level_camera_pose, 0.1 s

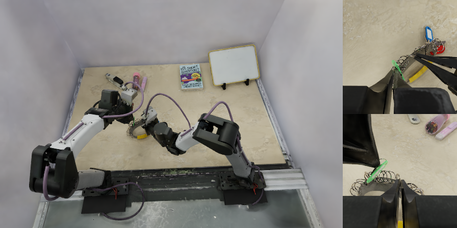R -147 786 441, -65 11 75, 76 -1 65, 2. L -202 769 446, 36 75 55, 89 -10 -45, 2. Camera 879, -1 86 52, 100 1 0
R463697360435511575576499565002 L450692361536575555589490455002

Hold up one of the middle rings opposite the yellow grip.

R463697360435511576576499565000 L449691361536575555589490455000
